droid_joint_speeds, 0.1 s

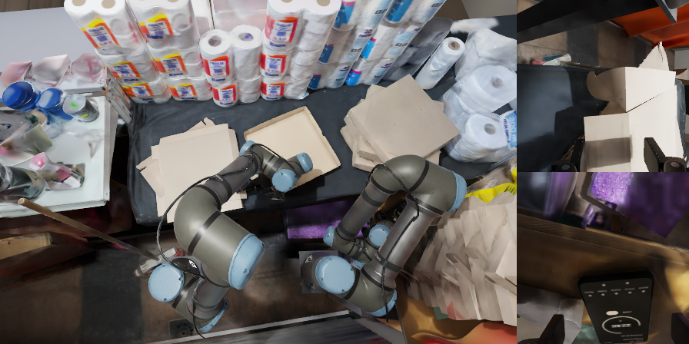R joints -120 -152 -155 66 69 -149, 189 -648 -120, 22 -51 -83, 92 40 0, 88. L joints -127 -119 -101 -93 120 -240, 333 28 49, -19 77 -61, -10 61 79, 53. Camera 67 0 1205, 29 -4 -96, -4 -100 3

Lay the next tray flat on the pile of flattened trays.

[0.00, 0.00, 0.00, 0.00, 0.00, 0.00, 0.00, -0.07, -0.07, 0.18, -0.14, -0.05, -0.06, 0.39]
